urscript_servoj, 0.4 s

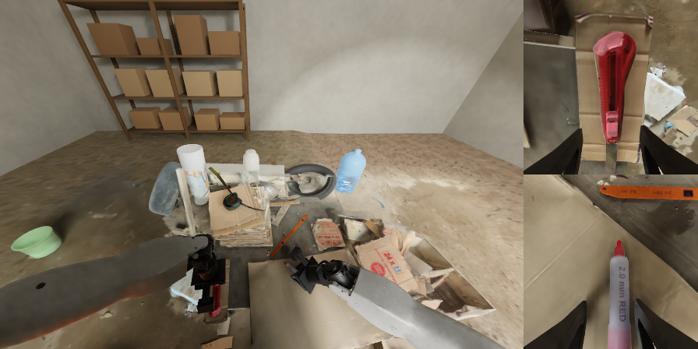R joints -16 -48 51 112 -42 -46 -1, 463 -74 17, 38 47 -79, 76 -65 -2, 40. L joints 57 66 -87 -120 -33 -21 73, 401 230 80, -1 0 -100, -17 99 0, 48. Torso joints -625. Base. Camera 153 61 727, 81 1 -58, 1 -100 0
servoj([-0.2756, -0.8294, 0.8976, 1.9599, -0.7411, -0.8082, -0.0159]) # right
rq_move(141) # right
servoj([0.9905, 1.1451, -1.5124, -2.0977, -0.5677, -0.3728, 1.2710]) # left
rq_move(120) # left
set_torso([-0.625])
set_base([0.000, 0.000, 0.0000])

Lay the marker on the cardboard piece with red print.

servoj([-0.3001, -0.8432, 0.9178, 1.9557, -0.7617, -0.7899, -0.0382]) # right
rq_move(142) # right
servoj([1.0037, 1.1533, -1.5038, -2.1134, -0.5450, -0.3739, 1.2893]) # left
rq_move(115) # left
set_base([0.000, 0.000, 0.0005])
